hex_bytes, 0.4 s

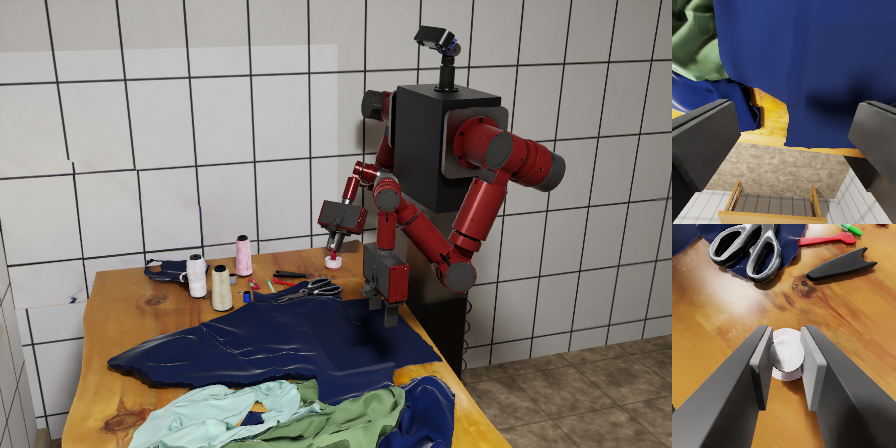R -8 804 1985, -29 82 -50, -86 0 50, 19. L 109 713 1359, -1 100 0, -35 0 94, 78. Camera 875, 0 34 94, 100 0 0

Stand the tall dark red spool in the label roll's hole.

7C97F784F800800800C61800800800800800800016
